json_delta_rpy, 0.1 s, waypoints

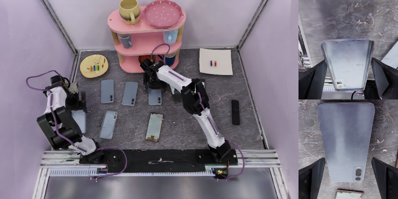R 388 4 30, 26 1 -97, 2 -100 -1, 85. L 231 431 86, 16 3 -99, 17 -99 0, 80. Camera -166 -2 989, 46 4 -89, 0 -100 -4

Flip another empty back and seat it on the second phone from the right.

{"right": {"position": {"x": 3.5, "y": 1.8, "z": 23.1}, "rotation": {"roll": 0.0, "pitch": -0.1, "yaw": 0.1}, "grip": 1.00}, "left": {"position": {"x": 0.3, "y": -0.5, "z": 0.0}, "rotation": {"roll": -0.3, "pitch": 0.2, "yaw": -0.5}, "grip": 0.79}}
